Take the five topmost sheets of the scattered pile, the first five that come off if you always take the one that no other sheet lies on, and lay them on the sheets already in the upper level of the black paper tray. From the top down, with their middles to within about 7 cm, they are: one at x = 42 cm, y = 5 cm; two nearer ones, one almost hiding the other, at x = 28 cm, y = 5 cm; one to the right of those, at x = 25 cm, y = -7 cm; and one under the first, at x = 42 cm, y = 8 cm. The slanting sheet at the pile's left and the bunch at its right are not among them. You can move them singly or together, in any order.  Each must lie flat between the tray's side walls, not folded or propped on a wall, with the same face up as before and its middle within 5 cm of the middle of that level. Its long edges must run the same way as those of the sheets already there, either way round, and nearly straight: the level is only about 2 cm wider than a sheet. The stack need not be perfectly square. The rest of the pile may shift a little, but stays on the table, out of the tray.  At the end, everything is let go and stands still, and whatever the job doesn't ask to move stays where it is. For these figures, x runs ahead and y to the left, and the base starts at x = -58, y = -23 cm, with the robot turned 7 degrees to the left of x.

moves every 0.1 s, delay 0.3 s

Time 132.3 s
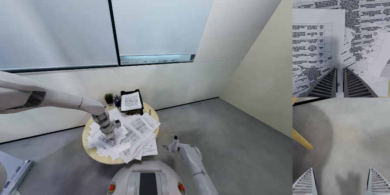C536 R561716345499587549600502499119e550609229 L434686340502600502567500426014e405528305 E500536

L500500500500500500495
L500500500500500500495
L500500500500500500495
L500494500500500500508
L500488501
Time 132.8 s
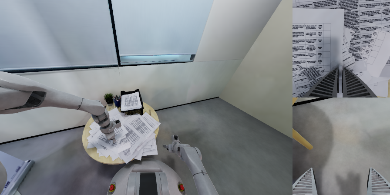C536 R561716345499587549600502499119e550609229 L434686340502600502567500426008e405528305 E500536

L499484501
L498483500
L498483499
L498489499
L499489499
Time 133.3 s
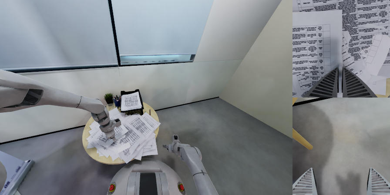C536 R561716345499587549600502499119e550609229 L434682341502600503567501426008e404525304 E500536

L499487498
L498484498
L498483498
L498483499
L499489499
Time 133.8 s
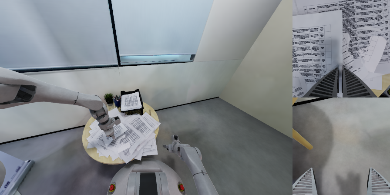C536 R561716345499587549600502499119e550609229 L434676341502600503567501426008e402522302 E500536

L499495498
L499498497
L499499497
L499499497
L499499497
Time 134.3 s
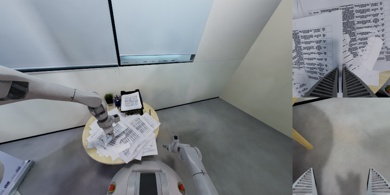C536 R561716345499587549600502499119e550609229 L434671342503600503567501426008e401518301 E500536

L500499498
hold
hold
hold
hold
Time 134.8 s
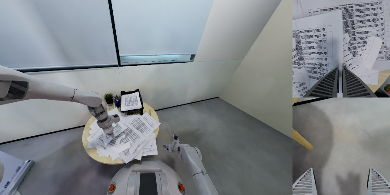C536 R561716345499587549600502499119e550609229 L434671341502600503567500426008e401518301 E500536

L497496504501500501500e500497499
L489485515504501503500e499489497
L478469530508501507500e499479494
L468451546513502510500e499468490
L461434555515502512500e499460486
L455417561518502514500e499455480
L451405562520501516500e498452475
